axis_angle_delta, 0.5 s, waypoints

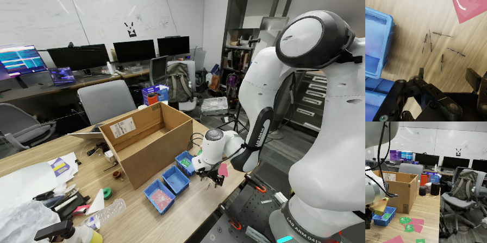R 339 76 42, -1 0 -100, -93 -37 1, 70. Camera 99 395 738, 65 -47 -59, -62 -79 -5

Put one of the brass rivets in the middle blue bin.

position: 0.0 -0.2 -0.1; rotation: -0.54 -0.74 -0.40 0.5; gripper: 3.0
